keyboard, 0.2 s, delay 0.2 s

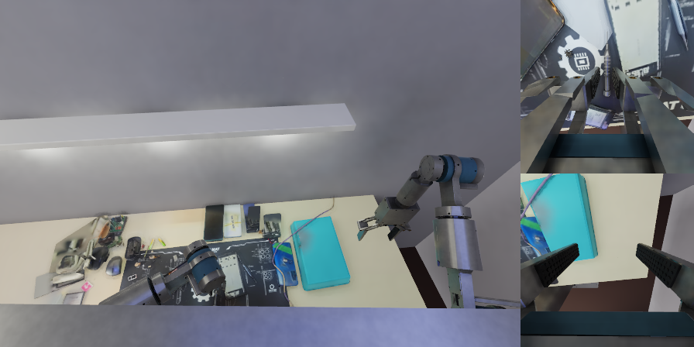R 389 766 356, 1 100 -1, 100 -1 0, 92. L -141 930 230, 0 100 -1, 100 -1 -1, 22. Base. Camera 958, 1 77 64, 100 -2 0

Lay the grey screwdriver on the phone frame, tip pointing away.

L> f4 z2
